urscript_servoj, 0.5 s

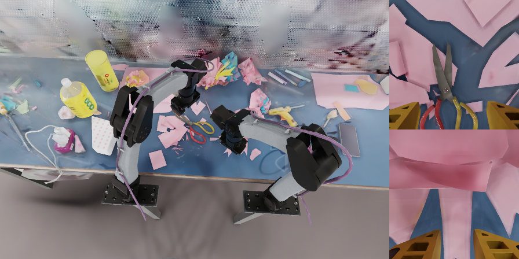R joints 42 90 52 -51 9 77, 208 -120 41, 12 -11 -99, -58 -81 2, 24. L joints -30 116 96 -67 -6 -81, 354 85 92, 11 7 -99, 77 -64 4, 56. Camera -158 22 876, 46 2 -89, 6 -100 1
servoj([0.7275, 1.5771, 0.9133, -0.8924, 0.1633, 1.3480]) # right
rq_move(190) # right
servoj([-0.5304, 2.0196, 1.6720, -1.1666, -0.1125, -1.4056]) # left
rq_move(102) # left

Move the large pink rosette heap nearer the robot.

servoj([0.7896, 1.4966, 0.7304, -0.7866, 0.1691, 1.4107]) # right
rq_move(197) # right
servoj([-0.5616, 2.0463, 1.6942, -1.2300, 0.0016, -1.5113]) # left
rq_move(106) # left
